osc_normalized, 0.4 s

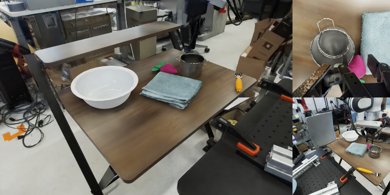R 605 -52 124, 0 1 -100, -28 96 1, 38. Camera 212 476 374, 62 -51 -59, -64 -77 -1

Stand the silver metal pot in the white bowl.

[-0.008, -0.002, -0.210, -0.003, 0.005, 0.042, 0.12]
